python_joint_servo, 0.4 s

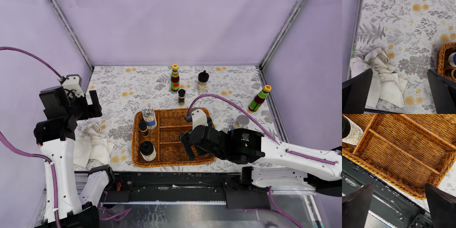R joints 74 64 63 -54 25 32, 122 -68 220, 56 40 -73, 56 -82 -2, 80. L joints 15 50 63 -49 8 5, 246 357 277, 81 10 -58, 12 -99 -1, 85. Camera -121 12 855, 50 2 -86, 1 -100 -2
right.servo_j([1.296, 1.110, 1.104, -0.950, 0.438, 0.563])
right.gripper.move(0.080)
left.servo_j([0.268, 0.876, 1.094, -0.862, 0.146, 0.087])
left.gripper.move(0.085)

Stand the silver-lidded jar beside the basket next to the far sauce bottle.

right.servo_j([1.092, 0.860, 0.907, -0.915, 0.418, 0.422])
right.gripper.move(0.081)
